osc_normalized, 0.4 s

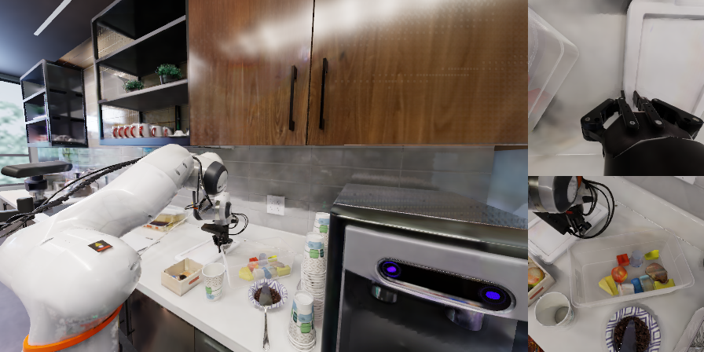R 643 302 21, 0 0 -100, -5 100 0, 20. Camera -71 -410 558, 84 53 -10, 53 -85 2

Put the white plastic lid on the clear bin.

[-0.001, -0.005, 0.430, 0.000, 0.000, 0.000, 1.00]
